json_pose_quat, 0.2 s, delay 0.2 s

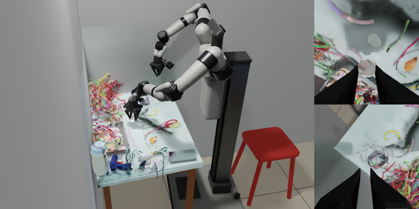R 266 -314 215, 0 0 -100, 61 79 0, 21. L 445 -34 74, 4 7 -100, -87 49 0, 34. Camera 453 1585 1280, -8 -82 -56, -100 9 0
{"right": {"position": [0.266, -0.314, 0.215], "rotation": [0.001, 0.323, 0.946, -0.001], "gripper": 0.021}, "left": {"position": [0.445, -0.034, 0.074], "rotation": [0.035, -0.507, 0.861, 0.018], "gripper": 0.034}}

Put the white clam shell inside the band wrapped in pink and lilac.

{"right": {"gripper": 0.022}, "left": {"position": [0.400, -0.125, 0.068], "rotation": [0.039, -0.270, 0.962, 0.011], "gripper": 0.029}}
